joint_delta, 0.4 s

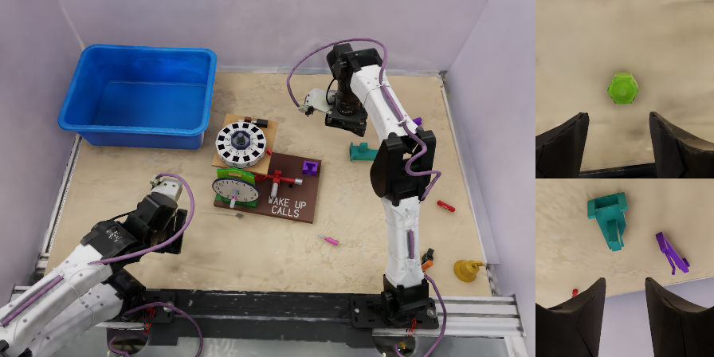R joints 15 133 131 -83 10 -64, 452 -244 128, 10 -14 -98, 97 -19 13, 36. L joints -36 40 27 -47 -16 -23, 153 234 77, 55 -6 -83, -15 -99 -3, 56. Camera -158 -1 963, 47 0 -88, 2 -100 2

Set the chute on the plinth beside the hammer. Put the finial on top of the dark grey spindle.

R512539465498556429501 L504501476545500483499
